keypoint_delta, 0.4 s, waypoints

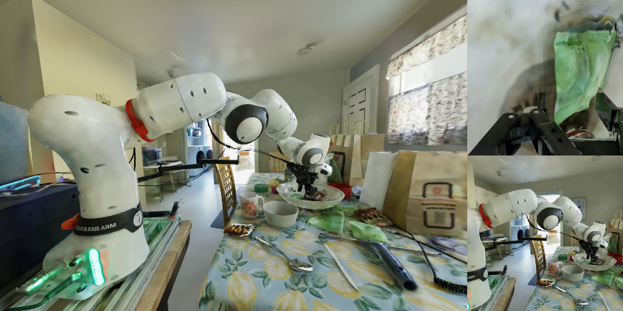R 371 295 805, -8 92 39, -16 -40 90, 56. Camera 347, 0 9 100, 100 3 0

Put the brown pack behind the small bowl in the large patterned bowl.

R495460484498498509503499500
